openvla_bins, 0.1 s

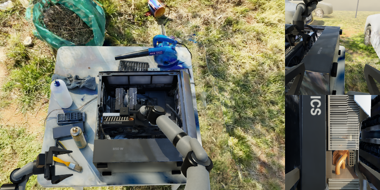R -35 131 1242, -38 43 82, -1 -89 46, 70. L -291 273 1004, 98 -8 16, 15 88 -46, 89. Camera 1350, 1 -47 -88

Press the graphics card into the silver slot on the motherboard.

128 128 128 128 128 128 86 128 128 128 128 128 128 255
